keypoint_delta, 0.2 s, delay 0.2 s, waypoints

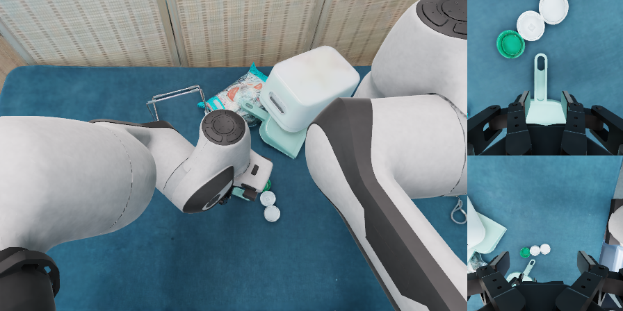R 188 550 202, 0 100 -5, 10 -5 -99, 85. L -19 798 234, 1 100 0, -40 0 -92, 41. Camera 858, -1 93 37, 100 1 0

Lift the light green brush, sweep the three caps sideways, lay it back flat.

L511521504495499497502500504
